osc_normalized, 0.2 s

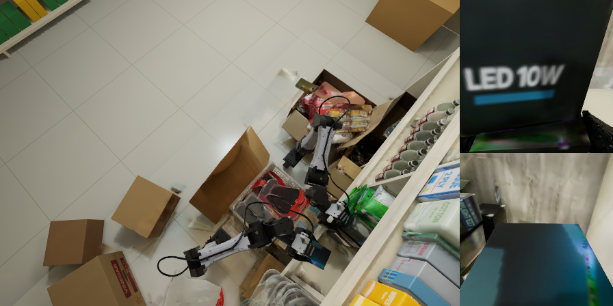R 280 -85 730, 97 20 -13, 20 -98 2, 65. L 327 97 654, 99 -1 -12, -2 -100 -1, 82. Camera -10 -227 1640, -21 22 -95, 73 69 0

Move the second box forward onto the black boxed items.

[0.000, 0.000, 0.000, 0.000, 0.000, 0.000, -0.27, -0.003, -0.001, 0.012, -0.016, -0.006, 0.000, -0.72]
